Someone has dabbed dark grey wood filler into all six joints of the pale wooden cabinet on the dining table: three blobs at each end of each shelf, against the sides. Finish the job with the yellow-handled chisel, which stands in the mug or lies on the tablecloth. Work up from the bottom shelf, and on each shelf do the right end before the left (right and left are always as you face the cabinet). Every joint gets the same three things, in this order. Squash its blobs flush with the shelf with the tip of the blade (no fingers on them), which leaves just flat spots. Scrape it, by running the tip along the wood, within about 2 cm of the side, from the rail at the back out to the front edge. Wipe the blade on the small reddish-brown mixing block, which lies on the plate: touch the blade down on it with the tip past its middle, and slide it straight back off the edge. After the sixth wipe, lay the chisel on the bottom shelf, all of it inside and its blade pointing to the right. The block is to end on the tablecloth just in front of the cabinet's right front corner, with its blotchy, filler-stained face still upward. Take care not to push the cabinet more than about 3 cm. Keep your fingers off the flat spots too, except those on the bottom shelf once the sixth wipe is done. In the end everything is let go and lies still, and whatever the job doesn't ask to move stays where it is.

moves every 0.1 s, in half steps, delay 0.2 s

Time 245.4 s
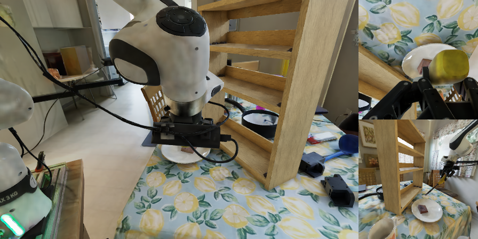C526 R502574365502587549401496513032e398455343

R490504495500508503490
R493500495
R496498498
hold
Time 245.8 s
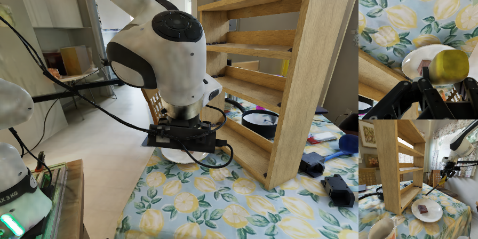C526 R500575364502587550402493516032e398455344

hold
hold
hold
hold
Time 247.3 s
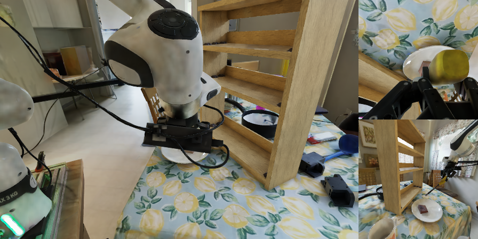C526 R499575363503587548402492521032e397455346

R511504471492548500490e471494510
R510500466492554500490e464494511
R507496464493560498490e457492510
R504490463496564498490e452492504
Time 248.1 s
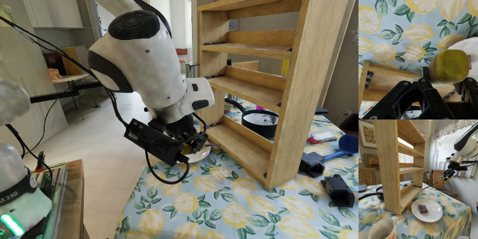C526 R503575355523588541425489566032e390453345

R484496471511562503490e456496470
R480502475513558505490e462498467
R480506478513554505490e468498465
R478508482513546505490e473500465
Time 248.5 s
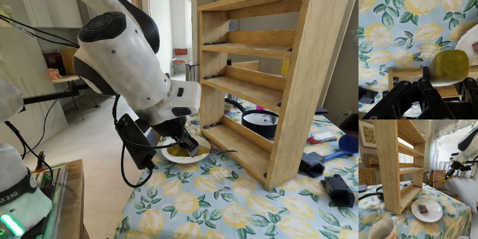C526 R502573351534587537450484585032e385453342

R479510486511540503490e477500466
R482508489508532503490e481500471
R486506491506522500490e485500478
R492504494501514499490e489500485
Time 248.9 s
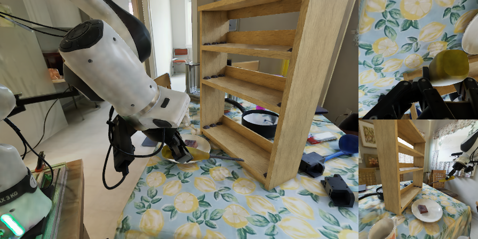C526 R500574349539585535469476592032e383452338

R495502494499508499490
R497500494
R497500494
R497500494
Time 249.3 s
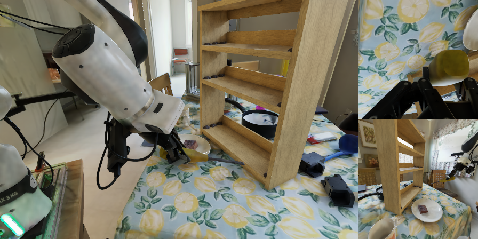C526 R499575348540585535477472593032e382453336

R496500496
R496500496
R497500497
hold
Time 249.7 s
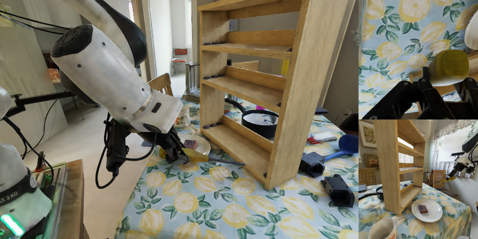C526 R499575348542585533479474594032e381453336

hold
hold
hold
hold
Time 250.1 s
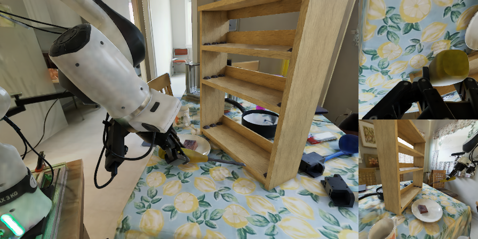C526 R499575348542585533478474594032e381453336

R513508502
R522516504501498499490
R548532508
R573546512502496496490
R579550509
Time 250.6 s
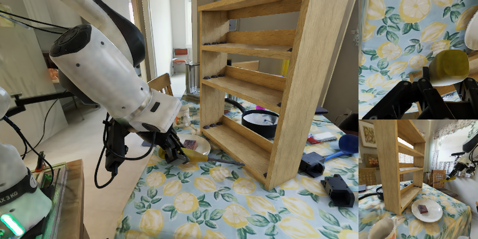C526 R499575348542584533478474594032e382453336

R585552509
R582550509
R576542509499496499490
R569536510
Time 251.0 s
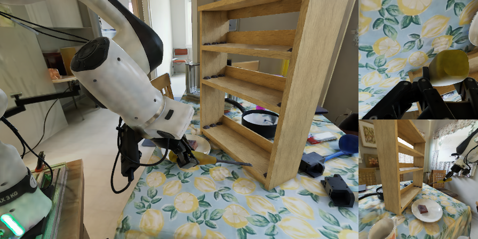C526 R506580350543584534478473594032e391453339

R556528508
R548524511
R542520510504496499490
R539518513504496499490
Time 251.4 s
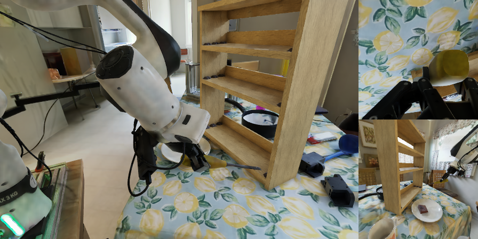C526 R513583350543584533477475594032e400455343

R538518512504496499490
R536520513
R536520513
R531520513
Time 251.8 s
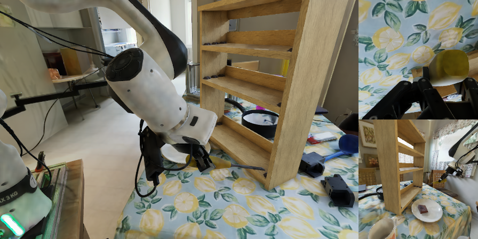C526 R516584351543584533477475594032e403456344

R526518511
R521514511
R518512511
R518512511504496499490
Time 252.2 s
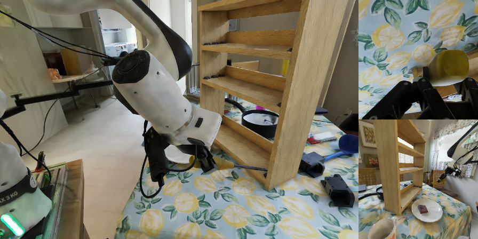C526 R518585351543584533477475594032e406457345

R516512512504496499490
R515512508
R511510503
R507506499
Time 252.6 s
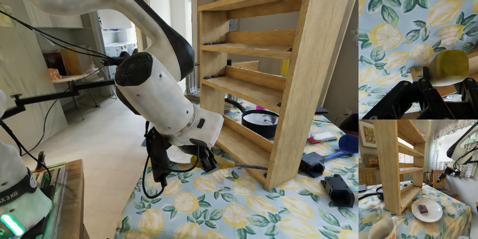C526 R519586352543584534476474594032e407458346

hold
hold
R499496499
R497496500
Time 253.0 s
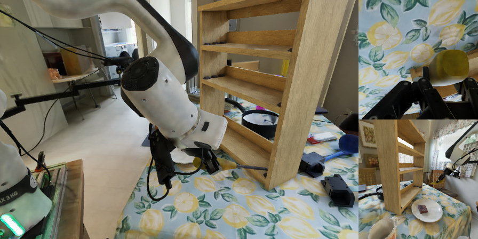C526 R521587352543584535476474593032e409459346

R496496501
R496496504
R496496504
R496496504
R496496501
R496496501
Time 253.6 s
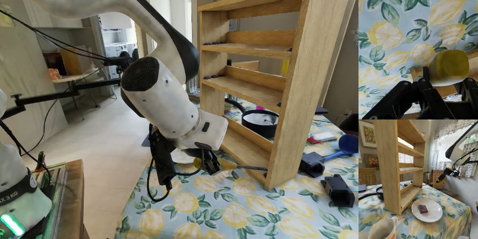C526 R521587352543583535476474593032e409459346

R497496500
R496496501
R496496501
R494498500
R494500500
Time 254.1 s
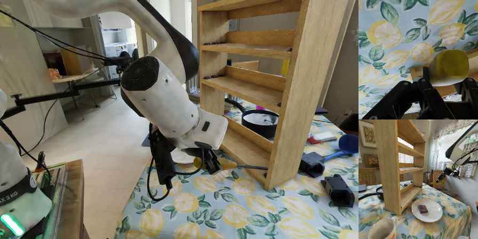C526 R521587352543583535475474593032e409459346

R496502498
hold
hold
hold
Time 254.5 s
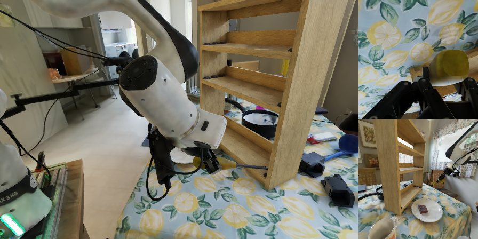C526 R521587352543583535475473593032e409458346

hold
R509510489
R516520479
R515528484
R513536491
R510550499
R511558503
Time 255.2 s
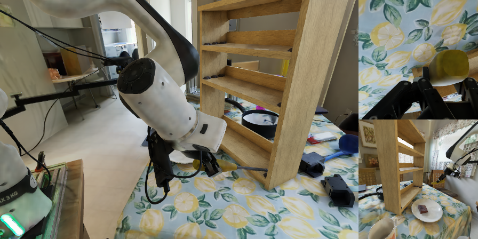C526 R520588350544583535476473593032e409459346

R513548502
R516536499
R517524498
R514516498
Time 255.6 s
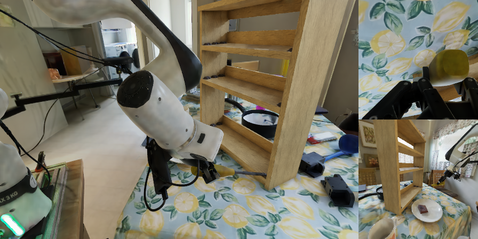C526 R519592351543583535476473593032e412460347

R513514496
R513514496
R521494502
R529472508
R556476519
R578484532
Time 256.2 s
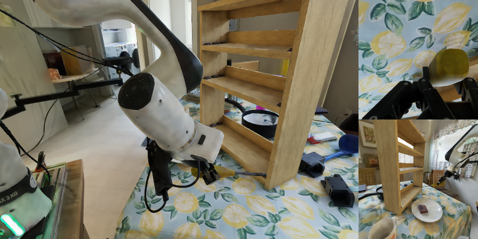C526 R520593351543583535476473593032e413460347

R581498535
R561524525
R538546512
R517560501
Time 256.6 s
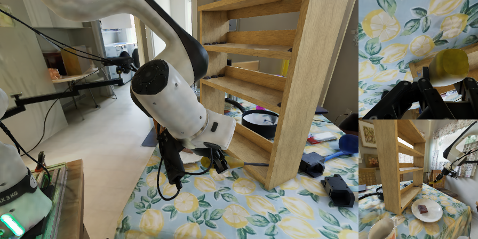C526 R527587354545582536475473593032e414461348

R509564498
R510548496
R513534496
R513522496
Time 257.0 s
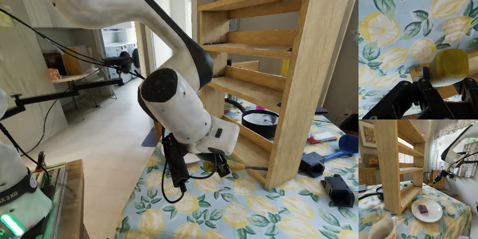C526 R528593355543583535476473593032e418463350

R513516496
R513516496
R512514495
R520494501
R529474508
R556478519
R577488530
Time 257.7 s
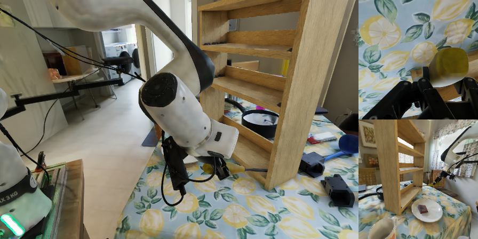C526 R528594355543583535476473593032e419464350

R579500536
R560526527
R539548513
R518566502
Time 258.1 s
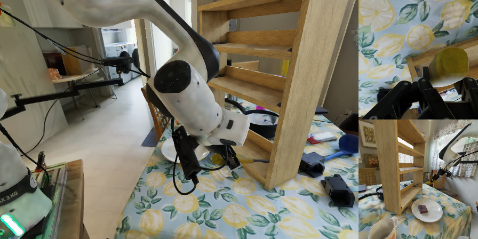C526 R535589358545582536475473593032e419464350

R510572496
R510556496
R513538496
R514526495
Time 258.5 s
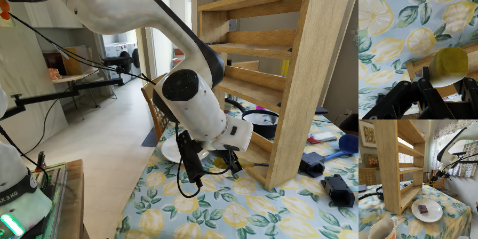C526 R537595359543583536476473593032e424467352

R514518495
R514516495
R513516496
R535516509
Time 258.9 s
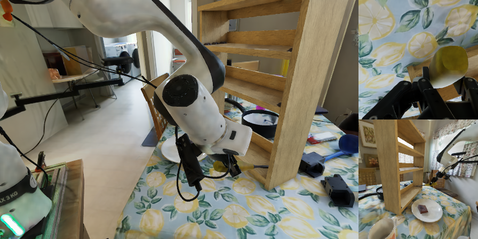C526 R536596359543583535476473593032e425468353

R557516521
R553518519
R539522513
R522528504
R511528498
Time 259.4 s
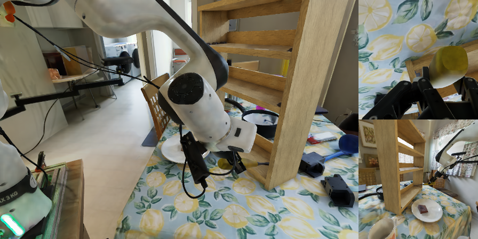C526 R540595361544582536475473593032e426469353

R499520496
R490512493
R469508487
R448504479
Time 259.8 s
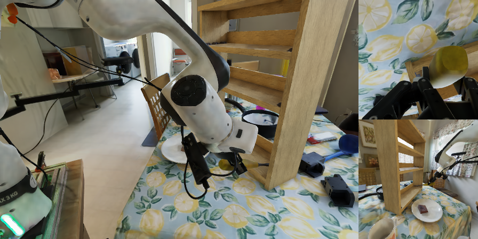C526 R541597361544583536475473593032e427470354

R429502473
R415502467
R408500465
R405500462
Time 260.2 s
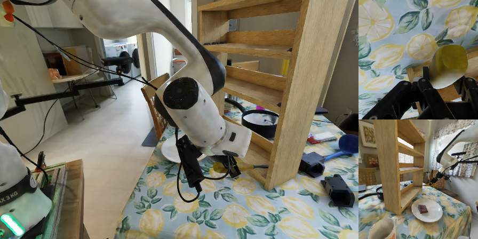C526 R535598359543583536476472593032e425468353

R405500462
R407502461
R407502461
R407502458
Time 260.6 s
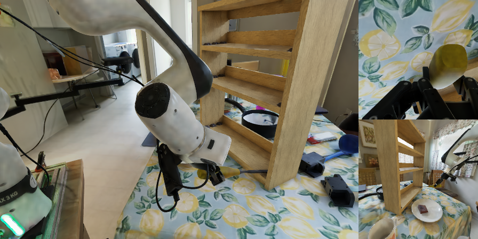C526 R522599355542583536476472593032e419463349

R404498455
R403496453
R429494464
R429478473496494498490
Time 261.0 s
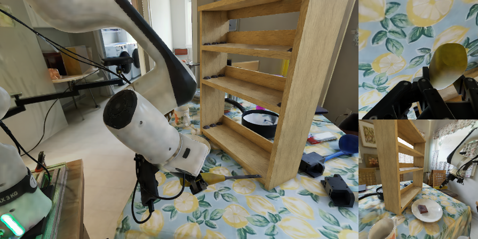C526 R509600349542583536476472593032e412460346

R427466480497488500490
R433464486496486501490
R437456506494474503490
R442452526494466505490
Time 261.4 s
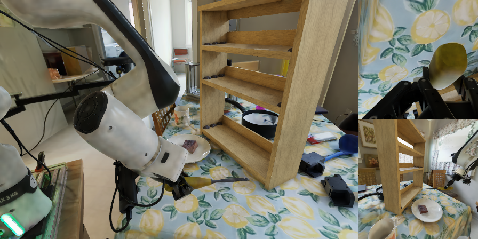C526 R499598346541584536473473592032e404457343

R448450547494458508490
R452448560495454510490
R457450569494452511490
R463452572494452511490
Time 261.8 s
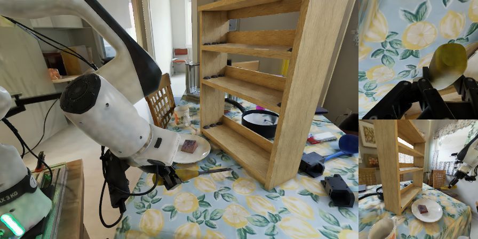C526 R491592349532586540457476587032e394454339

R469454575492452512490
R471456575492452512490
R483456579491452514490
R491458579491454514490
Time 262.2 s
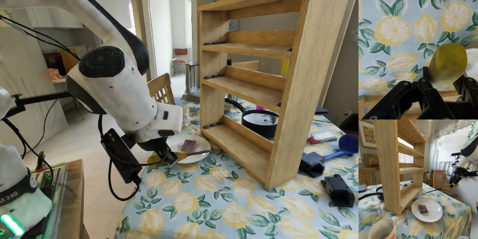C526 R486586359519588543439476576032e386453338

R499470558494466511490
R506492551494474511490
R509512546494480508490
R511524542493482510490
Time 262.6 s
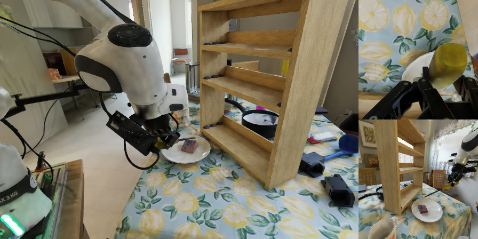C526 R483579371504590543423476559032e384453339

R514530539493484510490
R514528530494486508490
R517528522494490508490
R518528513495492507490
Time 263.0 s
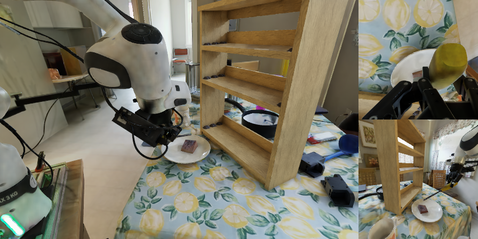C526 R482580377500591542419475553032e386453340

R518528511497494506490
R517528509497494506490
R516528512498496504490
R518528513
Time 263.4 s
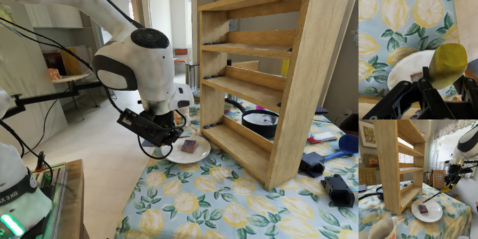C526 R483583379497591540418475551032e390453342

R518524513
R519518512
R519514509
R519512509
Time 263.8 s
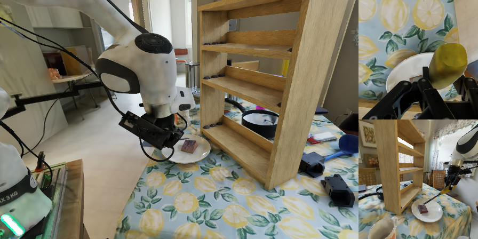C526 R483585380495591540418474550032e392453343

R519512509
R518512508
R517512506
R514510503
